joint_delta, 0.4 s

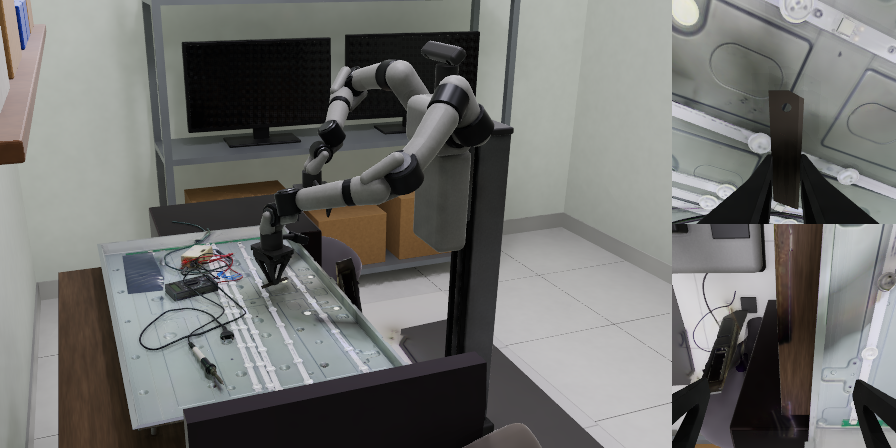R joints -53 73 -75 -141 -7 59 -57, 300 -190 162, -1 -1 -100, 100 -3 -1, 89. L joints -51 22 -59 -73 -40 -27 -74, 488 56 90, -1 1 -100, -40 92 1, 17. Camera 912 1701 859, -32 -88 -34, -94 34 0

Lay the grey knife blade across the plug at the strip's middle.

L494407599689288173624498
